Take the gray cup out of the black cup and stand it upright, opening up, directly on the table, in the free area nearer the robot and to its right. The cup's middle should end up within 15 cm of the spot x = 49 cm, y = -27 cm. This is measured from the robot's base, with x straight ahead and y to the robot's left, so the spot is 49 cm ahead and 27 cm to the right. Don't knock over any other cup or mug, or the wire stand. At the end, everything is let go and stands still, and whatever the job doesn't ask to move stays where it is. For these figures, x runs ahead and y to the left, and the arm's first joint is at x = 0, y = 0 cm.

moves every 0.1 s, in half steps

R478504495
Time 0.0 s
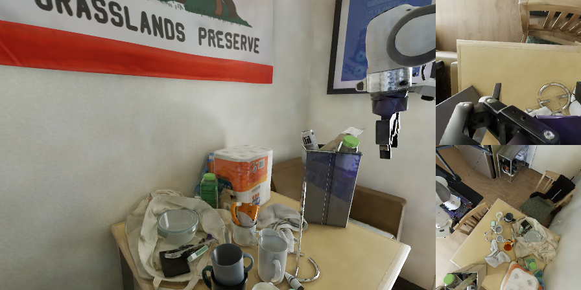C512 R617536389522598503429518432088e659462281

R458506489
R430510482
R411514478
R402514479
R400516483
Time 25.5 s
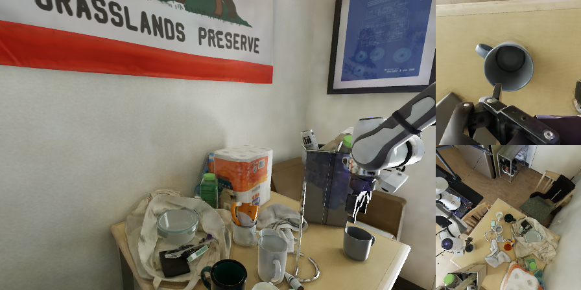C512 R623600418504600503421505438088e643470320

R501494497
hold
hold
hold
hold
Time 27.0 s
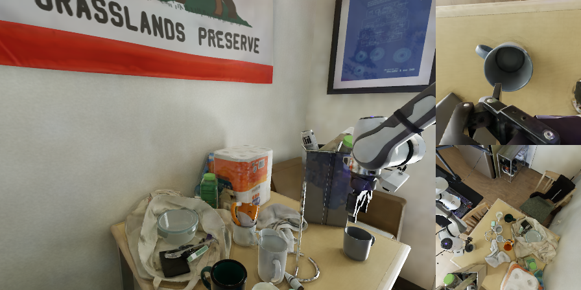C512 R623600417504600503421505439088e644469319

done
